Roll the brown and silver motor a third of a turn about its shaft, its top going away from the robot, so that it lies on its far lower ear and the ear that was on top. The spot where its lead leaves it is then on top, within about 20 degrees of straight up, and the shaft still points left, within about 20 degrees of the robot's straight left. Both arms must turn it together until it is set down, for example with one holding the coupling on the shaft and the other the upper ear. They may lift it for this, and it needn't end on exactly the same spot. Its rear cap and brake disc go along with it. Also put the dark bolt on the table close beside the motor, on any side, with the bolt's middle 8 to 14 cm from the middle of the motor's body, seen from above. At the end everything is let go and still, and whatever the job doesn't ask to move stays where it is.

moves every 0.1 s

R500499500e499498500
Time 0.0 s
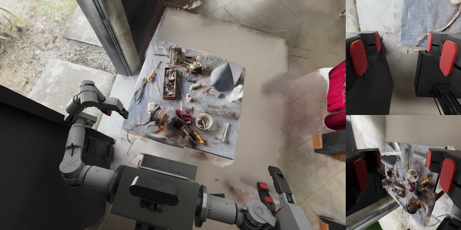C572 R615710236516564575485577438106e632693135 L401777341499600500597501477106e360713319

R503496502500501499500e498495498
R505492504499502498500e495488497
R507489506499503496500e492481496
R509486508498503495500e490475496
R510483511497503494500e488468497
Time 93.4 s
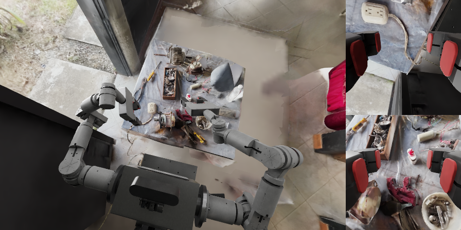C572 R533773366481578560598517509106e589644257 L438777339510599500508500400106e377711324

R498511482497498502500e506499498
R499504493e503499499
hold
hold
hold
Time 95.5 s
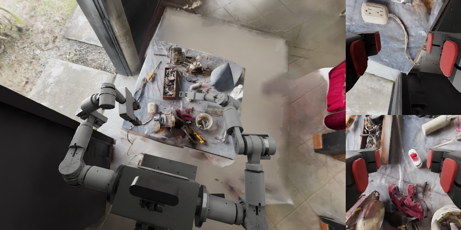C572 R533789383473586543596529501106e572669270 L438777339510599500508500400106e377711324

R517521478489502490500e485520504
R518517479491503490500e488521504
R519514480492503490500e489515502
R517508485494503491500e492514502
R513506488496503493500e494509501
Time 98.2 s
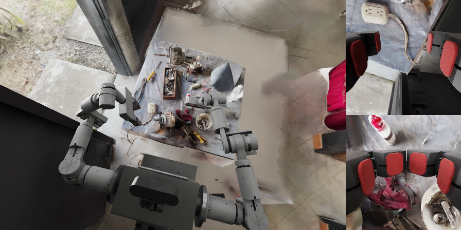C572 R543810372496595531597510480001e564685273 L438777339510599500508500400106e377711324

R501504500
R500503500
R500502500
R500503500
R500503500
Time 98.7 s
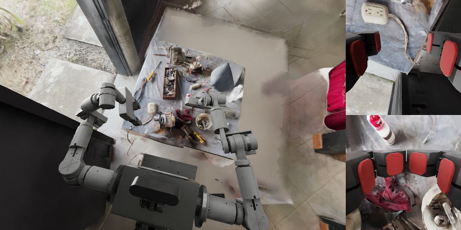C572 R543811372496595531597510480001e564686273 L438777339510599500508500400106e377711324

R500503500e503497501
R500502501
R501503499
R501503500
R501503500
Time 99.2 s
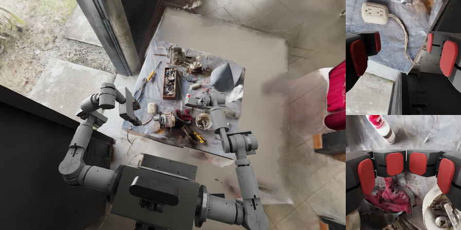C572 R542813372496595531597510480001e565687274 L438777339510599500508500400106e377711324

R500503500
R500502500
R500503500
R501502500
R501503499e501497500
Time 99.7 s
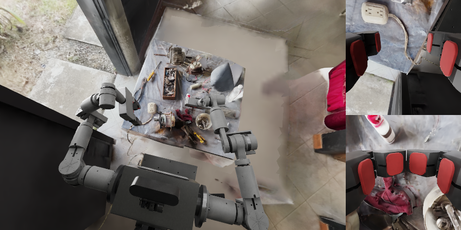C572 R542814372496595531597510480001e565688274 L438777339510599500508500400106e377711324

R500502500
hold
hold
hold
hold
R500506500500501500509
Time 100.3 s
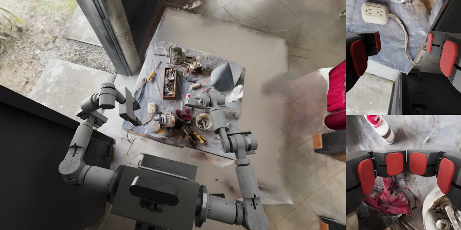C572 R542814372496595531597510480001e565688274 L438777339510599500508500400106e377711324

R499511500
R499511500
R500509500
R500506500
R500505500
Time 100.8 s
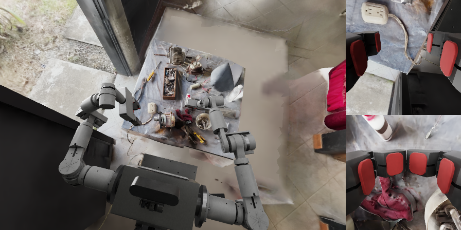C572 R542819372496595531597510479001e565692274 L438777339510599500508500400106e377711324

R500504500
R500504500
R502503502501500499500
R505502503e501495500
R508500506502496498500
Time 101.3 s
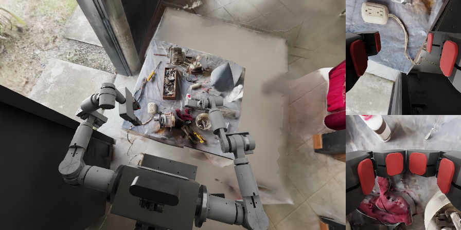C572 R543820373497595532597510480001e566693275 L438777339510599500508500400106e377711324

R510501508502492497500e506498501
R509500508502492497500
R508501506501489498500
R506500506501485499500
R506500506502484499500
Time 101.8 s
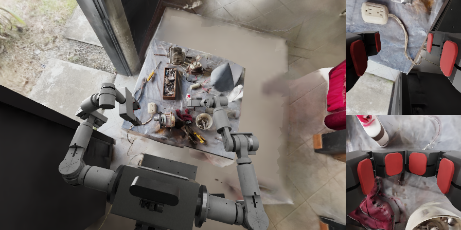C572 R547820377494594534600507501001e570693276 L438777339510599500508500400106e377711324

R506500506502485498500
R504500504501491499500
R503501503501491499500
R502500504502487499500
R503500505503484499500
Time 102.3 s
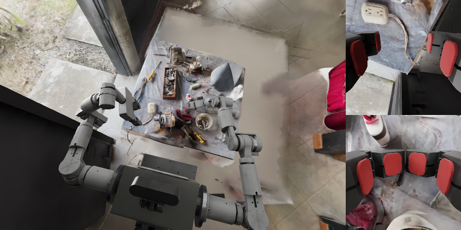C572 R548820379488593536597504524001e575693276 L438777339510599500508500400106e377711324

R503500505503485499500
R503500503502491499500
R500500502501493500500
R499500503502491500500
R499500502503491500500
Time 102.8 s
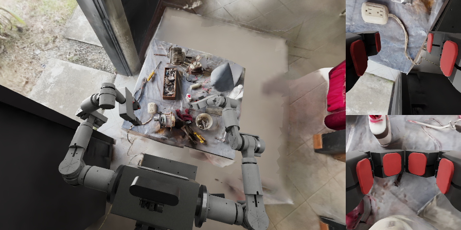C572 R549819381482591537591502541001e580694277 L438777339510599500508500400106e377711324

R499499502503491500500
R499499502502492500500
R499500502502493500500
R499498501501496500500
R501495501
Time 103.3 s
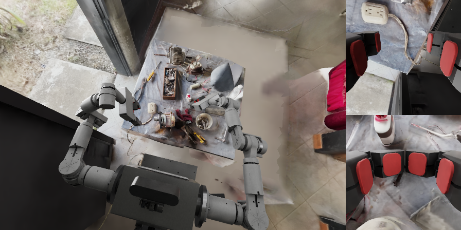C572 R548819382478590537586500551001e583694277 L438777339510599500508500400106e377711324

R500493500
R500491500
R500494500
hold
hold
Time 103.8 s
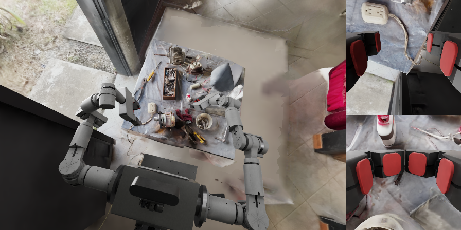C572 R548816382478590537585500552001e583692277 L438777339510599500508500400106e377711324

hold
hold
R502501498498507500500
R503501495497513499500
R503500494497514499500
R502500495498514499500
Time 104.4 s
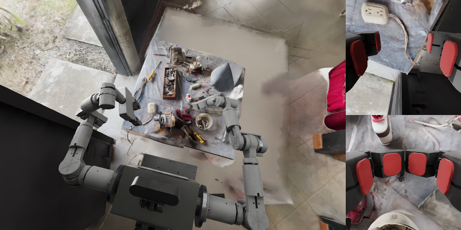C572 R550817380485592536593501536001e579689276 L438777339510599500508500400106e377711324

R503501495497515499500
R503501494497515499500
R503501494497514498500
R503501494497514498500
R500504496498508499500
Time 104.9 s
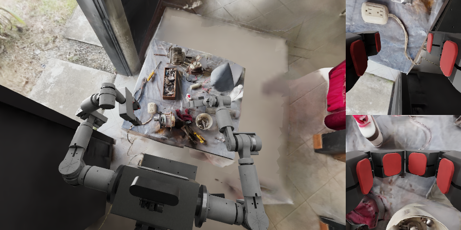C572 R552817378496594535599500511001e572690275 L438777339510599500508500400106e377711324

R500507498
R500507499
R500505499
R500503500
R500502500
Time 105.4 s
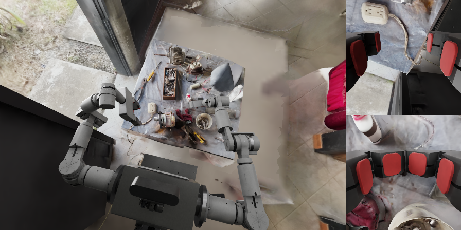C572 R551820377497594534600500509001e571693276 L438777339510599500508500400106e377711324

R498502500
R495501501500501500500
R490501500501503500500
R487500500502504500500e492494499
R490500500
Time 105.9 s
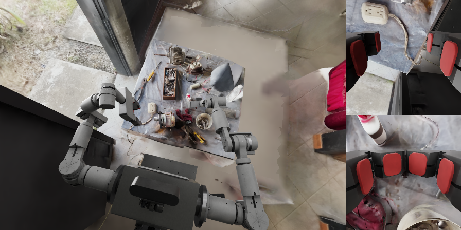C572 R548820377498593536600500506001e568693275 L438777339510599500508500400106e377711324

R490500500501502500500
R487500500501503500500
R485500500501503500500
R485500500
R486500499501500500500
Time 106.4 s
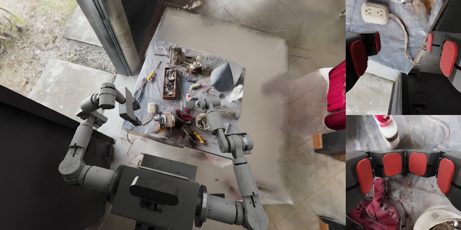C572 R541820378499593538600500502001e564694274 L438777339510599500508500400106e377711324

R485501498
R490500499
R490500499501499500500
R488500499
R485500500501499500500
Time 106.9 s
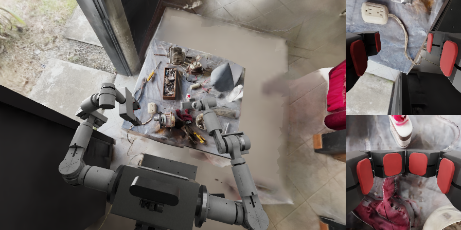C572 R535820378499592539600499503001e561694273 L438777339510599500508500400106e377711324

R491501500
R491500499501499501500
R487500499
R486500500501498501500
R490501499
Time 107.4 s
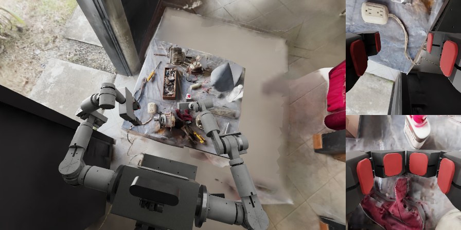C572 R529820378497591541600501505001e558694273 L438777339510599500508500400106e377711324

R491500499
R487500499500499502500
R484501498500498503500
R491500500
R491500500500498502500
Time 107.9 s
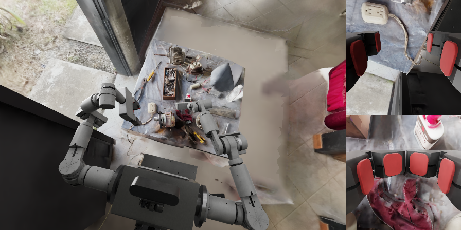C572 R524819378494591541600504507000e558694273 L438777339510599500508500400106e377711324

R487500499500498502500
R485500499500498502500
R491501499e503498502
R491500500501499502500e504496502
R489500501501498503500
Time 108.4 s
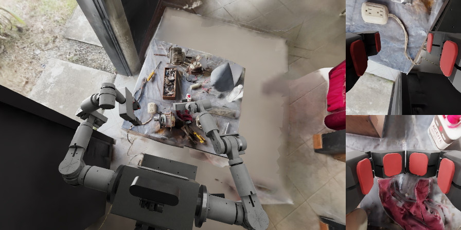C572 R518819377490591541599507510000e558694273 L438777339510599500508500400106e377711324

R487499503501498503500
R490500501
R490501501501498501500
R487500502502498502500
R486500503502498503500
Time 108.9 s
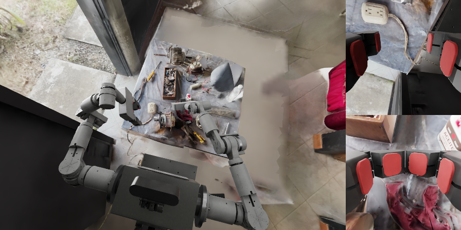C572 R512819379484589544598511514000e559695273 L438777339510599500508500400106e377711324

R490500502
R490500500500498502500
R487500499500498502500
R485500500501498503500
R490501500
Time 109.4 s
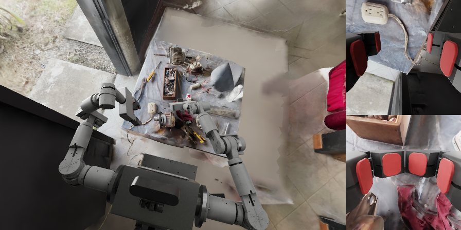C572 R506819380479587544597515517000e559696273 L438777339510599500508500400106e377711324

R491500498500499502500
R488500495500498502500
R486500495500498502500
R490500496
R491501495
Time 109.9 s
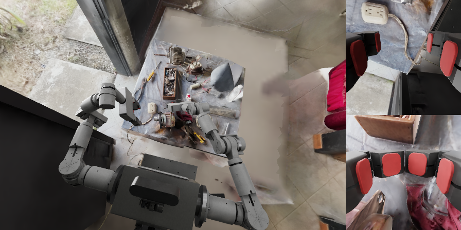C572 R501819378476587544597517519000e559696273 L438777339510599500508500400106e377711324

R489501493499499501500
R488501493
R489501494
R490501495
R493501496
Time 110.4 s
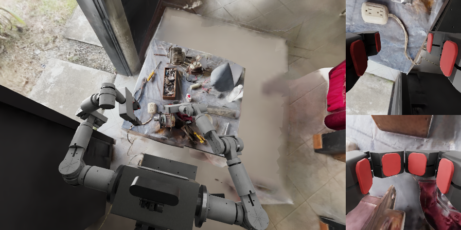C572 R495819375474587542596519520000e557695273 L438777339510599500508500400106e377711324

R497498498
R499496499
R499492500
R500488500
R500486500
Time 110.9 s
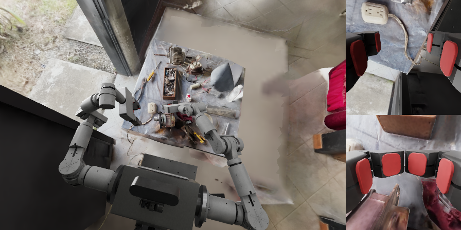C572 R494816374474587542596519520000e557693273 L438777339510599500508500400106e377711324

R500486500
R500485500
R500489500
R500495501
hold
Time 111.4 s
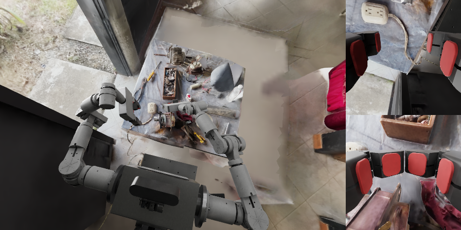C572 R494811374475587542596518520000e558689273 L438777339510599500508500400106e377711324

hold
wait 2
R501494500499500499540
R502488500499501498540
R501492500500501499540
R503491501500500499540
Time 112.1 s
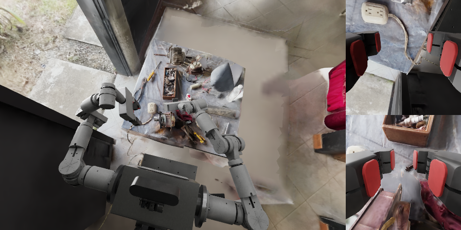C572 R495807374476588542597518519071e558687273 L438777339510599500508500400106e377711324

R505489501499500498540
R505490500499501499528
R507490501500501499513
R508490501500501498500
R508489502
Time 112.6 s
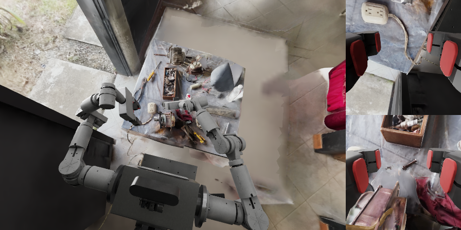C572 R498802374479588541597515518106e558684273 L438777339510599500508500400106e377711324

R509490501
R510490500499500499500
R512490501
R507494501
R507494501500501499500
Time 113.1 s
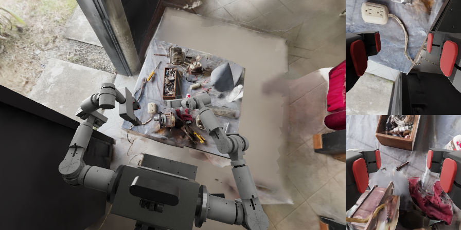C572 R503798375480589541598514517106e560681273 L438777339510599500508500400106e377711324

R510492501
R511491501500500498500
R507496501
R502499500
hold
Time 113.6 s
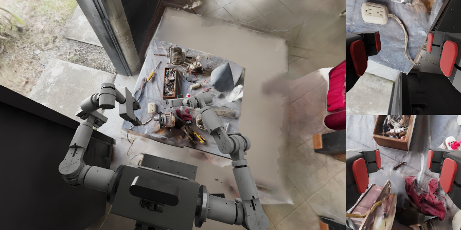C572 R506795375482589541598513516106e561679272 L438777339510599500508500400106e377711324

hold
R494501500500500503500
R488501500500499505500
R486501500500499505500
R491500500500499503500
R490501499500499503500
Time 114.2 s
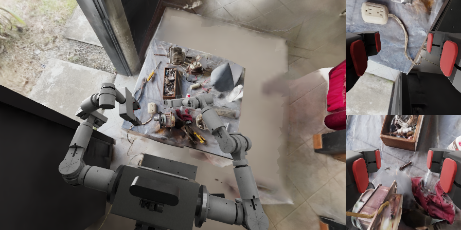C572 R501796375476588540597518518106e563679273 L438777339510599500508500400106e377711324

R488502500500499504500
R486503500499499505500
R488502500499499504500
R488503499500499504500
R487505499500499505500
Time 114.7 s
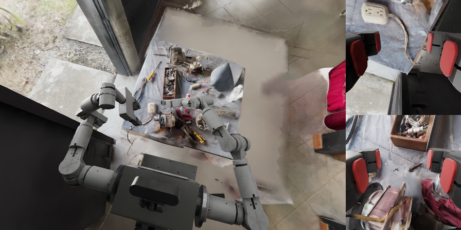C572 R494797375468586539595526520106e564682274 L438777339510599500508500400106e377711324

R487505500500499505500
R488504500500499504500
R494502500
R494502499500500502500
R492503500500500503500
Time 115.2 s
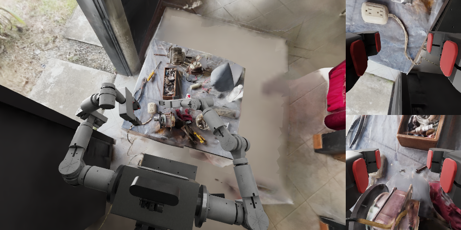C572 R490799375464585539593531520106e566684275 L438777339510599500508500400106e377711324

R491504500500499503500
R493504499499499503500
R494503500
R494503500500500502500
R496502499e505503502
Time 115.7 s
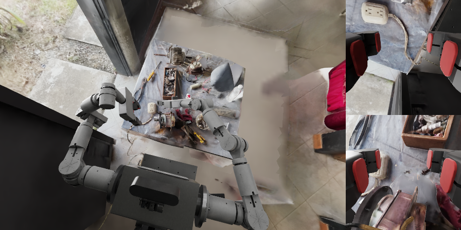C572 R486800374459583538591536521106e567688276 L438777339510599500508500400106e377711324

R497502499
R497503500500499501500
R496503500
R496502500500500502500
R496502500
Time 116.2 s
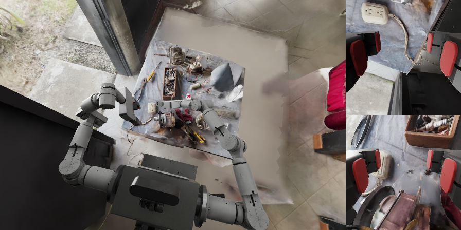C572 R484802374457582538590538522106e568690276 L438777339510599500508500400106e377711324

R496502499
R497502499
R497501500500499501500
R497501500
R498502500
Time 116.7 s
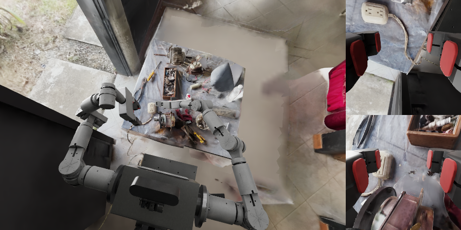C572 R483803375456581538590538522106e567692276 L438777339510599500508500400106e377711324

R498501500
R498501499
R499502499
R500502500
R500502500
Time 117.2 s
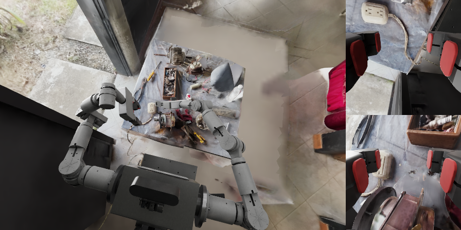C572 R483803374456581538590539522106e567692276 L438777339510599500508500400106e377711324

R500502500
R500503500
R500503500
R500502500
hold
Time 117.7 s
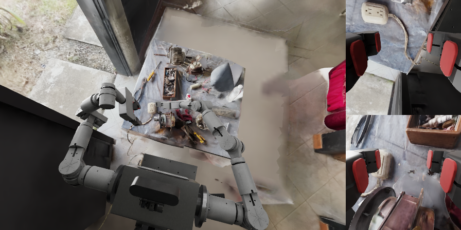C572 R483804374456581538590539522106e567693276 L438777339510599500508500400106e377711324

hold
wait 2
R497503501501500501500
R495506503
R496507502501500500500
R498507501
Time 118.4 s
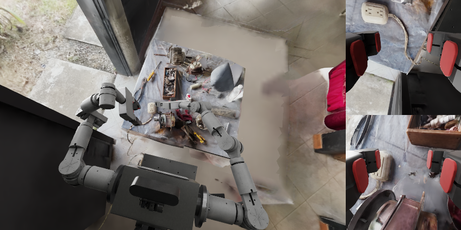C572 R481806375455580539589539522106e566695276 L438777339510599500508500400106e377711324

R499505501
R502504500
R507502500
R509501499499500500500
R508500496497500500500
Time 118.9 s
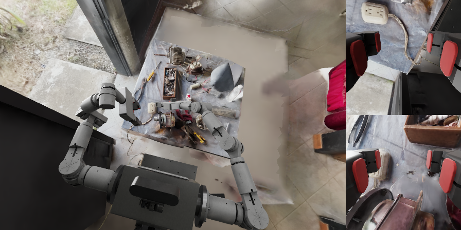C572 R483808375455581538589539523106e567696276 L438777339510599500508500400106e377711324

R505501491496500500500
R501501490497500500500
R499501491497500500500
R498500492
R498500493498501500500
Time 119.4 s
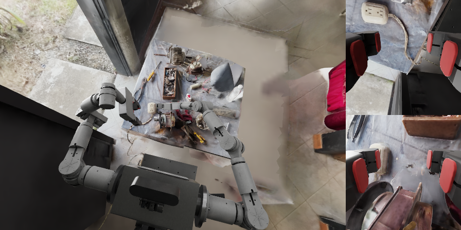C572 R483808371455583534589540521106e568695276 L438777339510599500508500400106e377711324

R498497496
R499494500
R500490502
R502487503
R503486503501500500500
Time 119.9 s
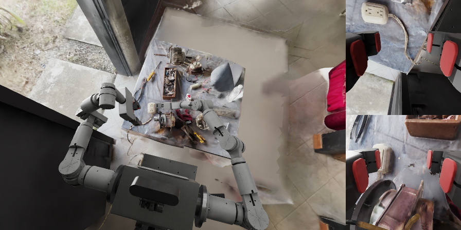C572 R484805370455583533589540520106e567693276 L438777339510599500508500400106e377711324

R502490502
R503490502
R504488502
R505486503
R505487502
